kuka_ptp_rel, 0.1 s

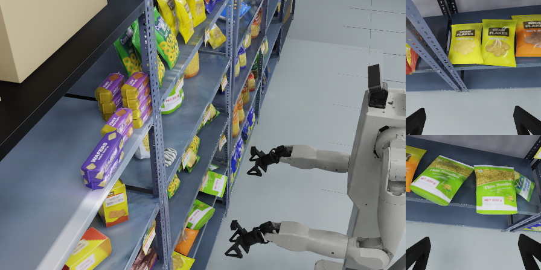R joints 5 -9 1 96 1 -40 1, 605 -285 -419, 78 -7 -62, 4 -99 17, 89. L joints -6 9 -1 -97 0 40 0, 598 280 -425, 78 6 -62, -3 -99 -14, 89. Torso joints -240. Base. Camera 341 1769 1294, 20 -78 -59, -97 -25 0

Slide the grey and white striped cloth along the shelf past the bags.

R: GRIP(89.2)
SET_torso({t1 4.7})
